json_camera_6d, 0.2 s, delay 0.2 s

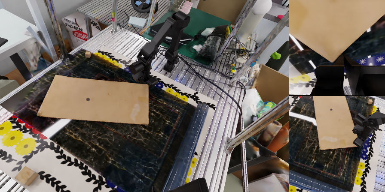R -7 -89 1050, -11 58 81, -66 -65 38, 0. Camera 797, 13 -59 -79
{"arm": {"position": [-0.007, -0.089, 1.050], "rotation": [-0.744, 0.489, -0.456, -0.659, -0.651, 0.376], "gripper": 0.000}}

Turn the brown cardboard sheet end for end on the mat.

{"arm": {"position": [-0.005, -0.083, 1.044], "rotation": [-0.725, 0.506, -0.467, -0.679, -0.638, 0.363], "gripper": 0.000}}
